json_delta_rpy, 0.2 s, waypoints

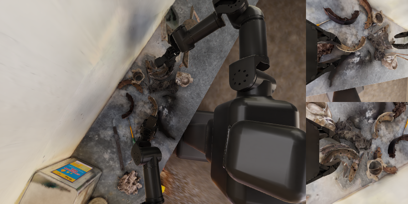R 304 -445 82, 17 20 -97, 69 -72 -3, 65. L 344 -56 99, -15 -45 -88, -95 31 0, 51. Camera 330 -41 1087, 2 -16 -99, -99 -12 0

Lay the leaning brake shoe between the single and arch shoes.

{"right": {"position": {"x": 1.8, "y": 4.3, "z": -24.6}, "rotation": {"roll": 0.3, "pitch": 0.6, "yaw": -1.5}, "grip": 0.70}, "left": {"position": {"x": -1.9, "y": 48.8, "z": 29.4}, "rotation": {"roll": 0.2, "pitch": -0.3, "yaw": -0.3}, "grip": 0.55}}
